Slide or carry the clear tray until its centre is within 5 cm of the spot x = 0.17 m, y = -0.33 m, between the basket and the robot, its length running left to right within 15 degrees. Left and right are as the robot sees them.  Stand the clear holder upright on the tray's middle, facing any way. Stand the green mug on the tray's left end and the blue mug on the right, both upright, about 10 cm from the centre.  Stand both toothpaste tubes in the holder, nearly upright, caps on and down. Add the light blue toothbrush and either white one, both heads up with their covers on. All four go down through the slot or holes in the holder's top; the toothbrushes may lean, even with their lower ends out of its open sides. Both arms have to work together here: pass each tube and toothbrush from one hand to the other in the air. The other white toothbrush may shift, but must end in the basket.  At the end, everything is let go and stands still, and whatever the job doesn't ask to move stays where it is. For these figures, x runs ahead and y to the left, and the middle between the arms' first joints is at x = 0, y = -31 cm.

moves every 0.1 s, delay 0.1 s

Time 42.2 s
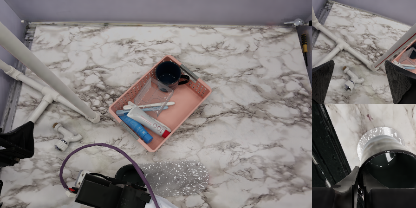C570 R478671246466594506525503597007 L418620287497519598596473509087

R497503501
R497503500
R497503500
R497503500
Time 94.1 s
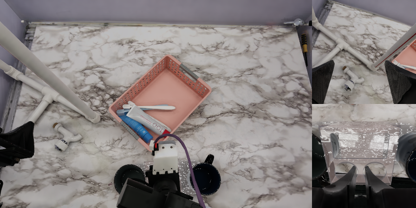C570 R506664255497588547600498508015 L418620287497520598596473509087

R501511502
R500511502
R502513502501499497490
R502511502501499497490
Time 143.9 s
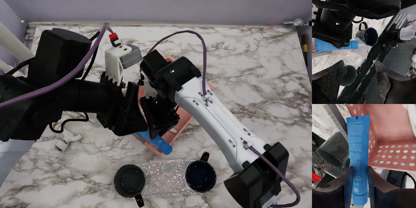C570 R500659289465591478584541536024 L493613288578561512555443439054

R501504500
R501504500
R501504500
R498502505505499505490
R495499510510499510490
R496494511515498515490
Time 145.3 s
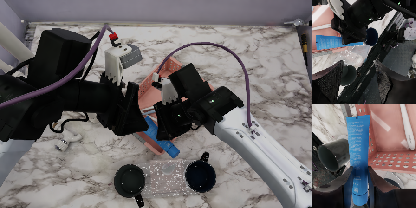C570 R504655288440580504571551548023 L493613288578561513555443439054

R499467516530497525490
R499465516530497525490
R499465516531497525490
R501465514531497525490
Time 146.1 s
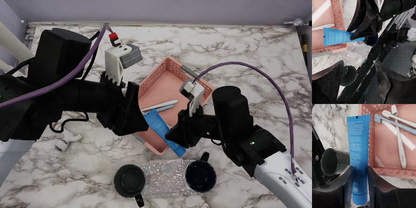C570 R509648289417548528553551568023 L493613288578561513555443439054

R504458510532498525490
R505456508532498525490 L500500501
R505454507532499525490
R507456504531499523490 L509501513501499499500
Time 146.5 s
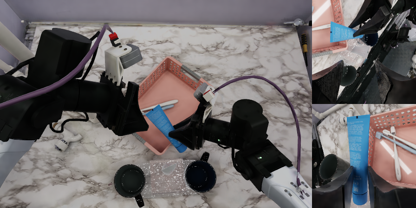C570 R511644290410526535544546578023 L493613288578561513555443439054

R509459502530500522490 L519503524
R507463502526500518490 L520503526
R507469501523501515490 L526513524
R507475502520501513490 L529522515498498500500
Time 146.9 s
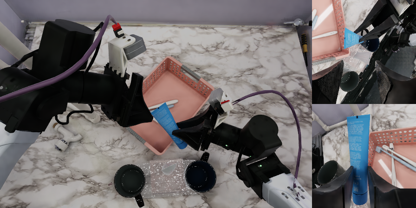C570 R513639290408506538537538585023 L496612294579560516554445437054

R507482502515502510490 L524517508
R506490503510502507490 L524520507
R504491503508502504490 L521523508496498501500
R503492503507503503490 L522527507495499501500
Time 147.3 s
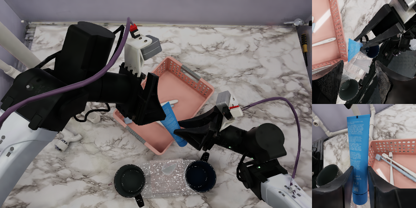C570 R514637290407497537534533588023 L503614295580558516553445435054

R504495503506503502490 L516526507494498502500
R504495503505503502490 L516526504494499502500
R504495503505503502490 L514524504494499502500
R504495503505503502490 L513523503495499502500
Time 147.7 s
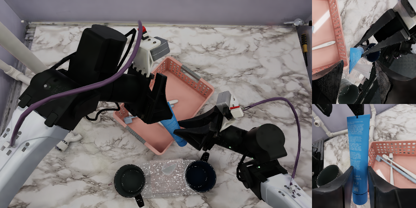C570 R514636290407496537533533588023 L507617296580558516553445436054

R504495504505503502490 L513524503494499502500
R504495503505503502490 L512524502494499502500
R503494503505503502490 L512524502494499502500
R501495503504502502490 L512524502494499502500
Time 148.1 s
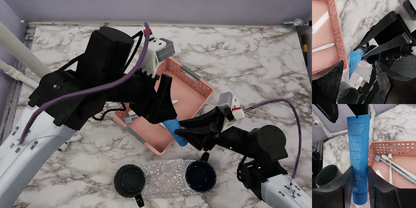C570 R515636290407495537534531589023 L509619297580558516553445436054

R500496502503502501490 L511522502494499502500
R500497502 L508520502495499502500
R500500502 L506519502495499502500
L505518501495499502500
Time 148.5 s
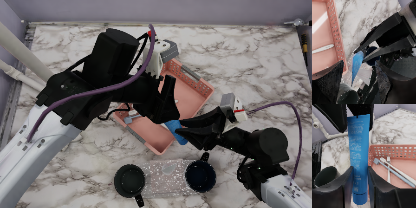C570 R515635290408492538534529589023 L511621297580558516553445436054

L505517500495499502500
L504518500494499502500
L504516500495499502500
L502512500496499502500
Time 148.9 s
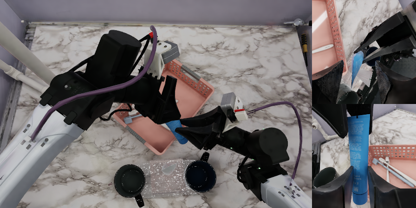C570 R515635291408492539536529589023 L512623297579559515554444437054

L501505500
hold
L500497499
L500497500
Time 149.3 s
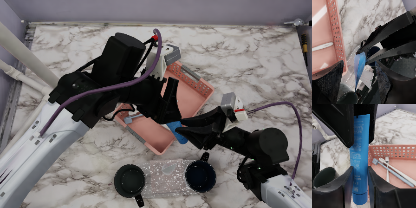C570 R515635291408492539536529589023 L512626297578561514555443439054

L500497500
L500497500
L500497500
L500497500
L500497500
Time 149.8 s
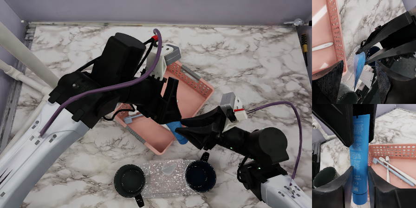C570 R515635291408493539536530589023 L512626297578561514555443440054

L500497500
L500497500
L500497500501500500460
L500497500501500500460
L500497500501500500460
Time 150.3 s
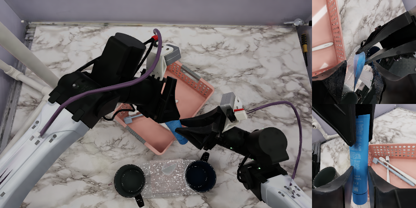C570 R515635291408493539536530589023 L512626297578561514556443440029

L499498499500500500484
L501497498500501499491
L502496498499501498493
L501496498499501498493
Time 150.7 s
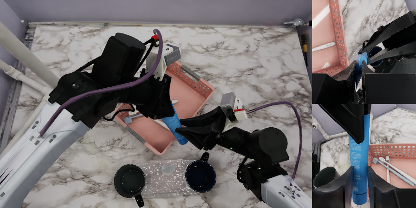C570 R515635291408493539536529589022 L512626298577562515556444439008

L502496498499501498493
L501496498
L501497498
L501497498
L501497498
L502497498
L502497498
L502497498
L502497498
L502497498
L502497498
L501497498
L501498498
L501498498
R500501499500499500516 L501498498
R500501498500498500516 L501498499
R507505493498497499515 L501499499
R514511487496496498500 L501500500
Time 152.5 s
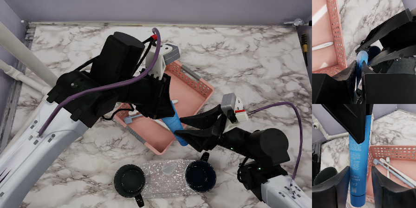C570 R515634290408492538534528590037 L512625297578561513555442440008

R528514484494495493500 L499503502503500502493
R539516483493495490500 L497505505505499503494
R530513487493496491500 L495506506505499504494
R518517494495493487500 L490508503509500507494
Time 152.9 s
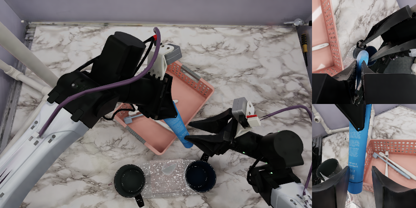C570 R524635287407496537535525590037 L513624296580559511553440440008

R506522500497489482500 L486509500513502510494
R501526510499487478500 L481510495520505514494
R499530515499486477500 L475511491525506517494
R498540514497486476500 L470512485528505520494
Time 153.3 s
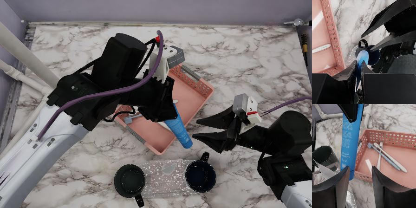C570 R526637290405510531532515594037 L513624294580559512550446433007

R497545511495485475500 L468513483529504521494
R495539510496485476500 L471517477527504520494
R493532513497487478500 L474521473525503520494
R496525508497490483500 L479522481521501517494
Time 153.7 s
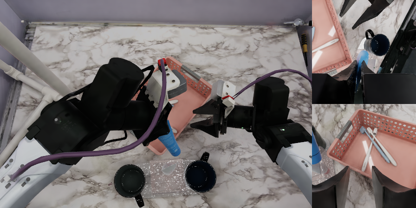C570 R525646299407531519522508597037 L508623283575563518547467418007

R498524505496492484500 L483521483520500516494
R499523504496492484500 L485522483519500515494
R497522507497492484500 L485527476519500516494
R498518504496493487500 L484526480515499515494
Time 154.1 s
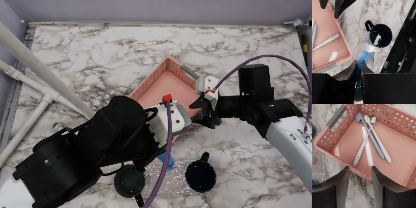C570 R524652304411545512515503599037 L507624272573564523543484411007

R499523504496492484500 L483526486512498514494
R500527507496491480500 L483526494510497514494
R500531511497489476500 L484525502508496513494
R503536508496488473500 L485522506507495511494
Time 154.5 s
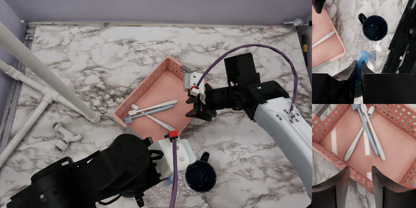C570 R523657309418558506506498600037 L506626263572565525539492408007

R504537507495488473500 L486519508506495510494
R504535509496488473500 L485519509505495509494
R501532510496489475500 L486519509505496509494
R500528508496490477500 L485518509505496509494
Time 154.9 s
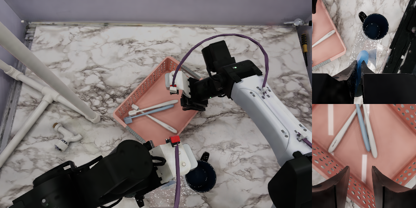C570 R521666317434575498493496600037 L506627263571566526539494408007

R501524503496492480500 L486518510505496509494
R504516497495495486500 L487516509505496508494
R506513494494496488500 L490509509505496506494
R505511495494497490500 L494503508504497504494
